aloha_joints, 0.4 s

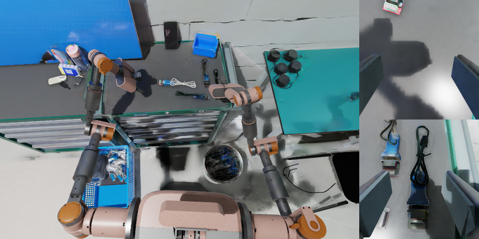R joints 162 -96 -107 -82 8 109 16, 640 -150 963, 68 8 -73, 12 -99 0, 46. L joints -156 -85 110 -77 -52 117 33, 617 257 971, 12 -43 -90, -96 -29 1, 62. Camera 73 31 1863, 38 2 -93, 4 -100 0
[-2.720, -1.480, 1.924, -1.347, -0.906, 2.036, 0.571, 0.79, 2.821, -1.673, -1.872, -1.424, 0.142, 1.908, 0.276, 0.59]

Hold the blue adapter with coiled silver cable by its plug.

[-2.824, -1.692, 1.854, -0.983, -0.669, 1.883, 0.927, 0.77, 2.828, -1.670, -1.868, -1.418, 0.148, 1.909, 0.267, 0.59]
